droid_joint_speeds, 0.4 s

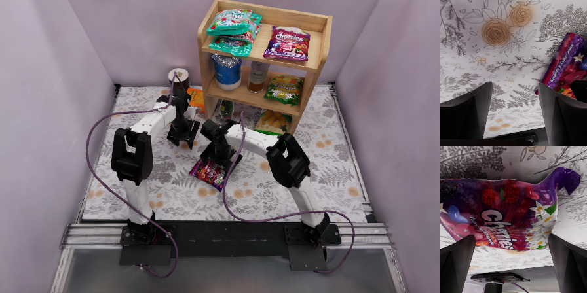R joints 48 127 101 -60 -4 82, 257 52 32, -1 9 -100, -55 -83 -7, 90. L joints -17 114 92 -60 4 -2, 356 184 75, 11 -11 -99, -28 -96 8, 58. Camera -177 21 951, 51 1 -86, 0 -100 -2

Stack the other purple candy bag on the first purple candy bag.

[0.00, 0.01, 0.22, -0.29, 0.03, -0.04, 0.00, -0.01, -0.01, -0.06, 0.05, 0.09, 0.29, 0.36]
